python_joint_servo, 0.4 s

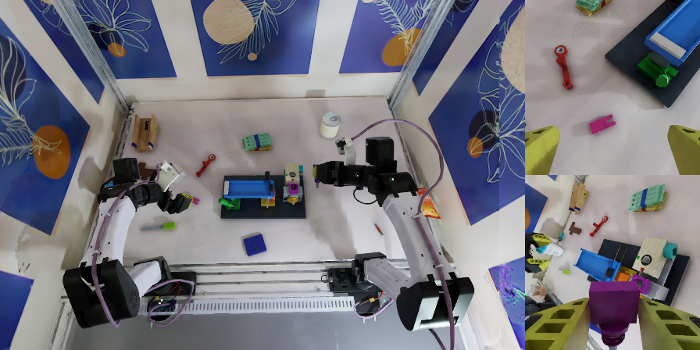R joints 5 58 53 -41 -42 12, 260 -175 231, 46 71 -54, 36 -70 -62, 34. L joints 11 62 43 -43 39 51, 260 249 142, 47 -55 -69, -75 -66 1, 85. Camera -169 -15 949, 51 1 -86, -2 -100 -2
right.servo_j([0.081, 1.010, 0.923, -0.719, -0.732, 0.208])
right.gripper.move(0.034)
left.servo_j([0.199, 1.088, 0.749, -0.750, 0.689, 0.891])
left.gripper.move(0.085)

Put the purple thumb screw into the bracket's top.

right.servo_j([0.079, 0.975, 0.828, -0.544, -0.791, 0.176])
right.gripper.move(0.000)
